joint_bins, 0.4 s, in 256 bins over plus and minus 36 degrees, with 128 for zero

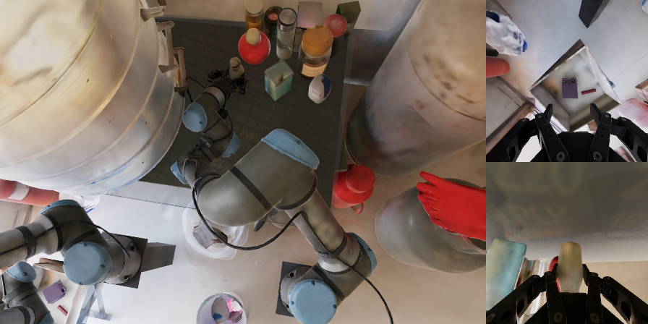R joints -39 -133 -102 -5 40 232, 691 15 580, 79 -21 -58, 26 97 0, 53. L joints -311 -123 -145 5 89 -179, -192 654 397, -6 6 -100, -66 -75 0, 79. Camera 139 -179 1681, 21 11 -97, 15 -99 -8

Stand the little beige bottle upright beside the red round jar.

128 127 128 129 128 128 36 128 128 128 128 128 128 232
